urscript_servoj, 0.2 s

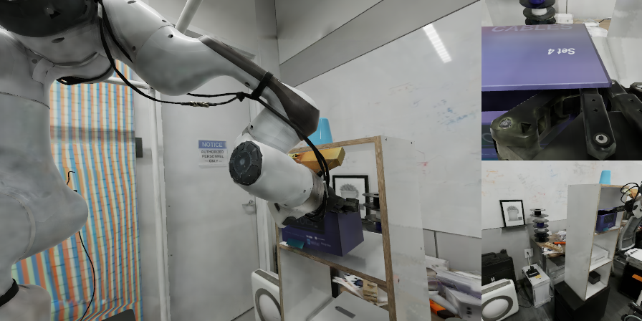R joints -37 0 17 -132 127 152 38, 627 -184 131, 92 7 -38, 7 -100 0, 5. Camera 139 -447 254, 57 82 4, 82 -57 -6
servoj([-0.6437, 0.0081, 0.2971, -2.2990, 2.2244, 2.6458, 0.6702])
rq_move(240)

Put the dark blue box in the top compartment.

servoj([-0.6290, 0.1150, 0.3038, -2.1860, 2.2525, 2.6837, 0.6321])
rq_move(255)
